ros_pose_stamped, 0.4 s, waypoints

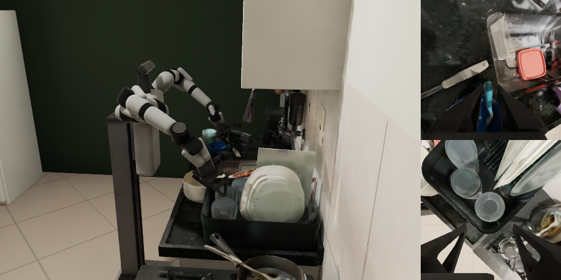R 386 -556 223, 29 29 -91, 71 -70 1, 89. L 388 290 68, 44 -29 -85, -18 -96 23, 28. Camera 499 -1749 847, -10 93 -34, 99 11 0
right_pose: {position: {x: 0.3859, y: -0.5559, z: 0.2227}, orientation: {x: -0.903, y: -0.377, z: -0.194, w: 0.078}}
right_gripper: {position: 0.0893}
left_pose: {position: {x: 0.3876, y: 0.2895, z: 0.0675}, orientation: {x: 0.960, y: -0.062, z: 0.236, w: 0.133}}
left_gripper: {position: 0.0285}

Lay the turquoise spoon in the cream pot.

right_pose: {position: {x: 0.3849, y: -0.5545, z: 0.2264}, orientation: {x: -0.902, y: -0.377, z: -0.194, w: 0.082}}
right_gripper: {position: 0.0899}
left_pose: {position: {x: 0.3880, y: 0.2896, z: 0.0673}, orientation: {x: 0.960, y: -0.062, z: 0.237, w: 0.133}}
left_gripper: {position: 0.0280}
